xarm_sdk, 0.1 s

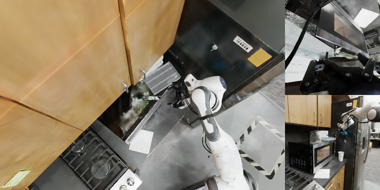R 701 39 360, 26 66 -70, -93 35 -1, 90. Camera 437 300 1589, 26 -10 -96, -37 -93 0
arm.set_servo_cartesian([701.5, 39.3, 360.1, -179.5, 45.4, -110.4])
arm.set_gripper_position(850)

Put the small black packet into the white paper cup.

arm.set_servo_cartesian([705.2, 41.0, 358.9, -180.3, 45.0, -112.4])
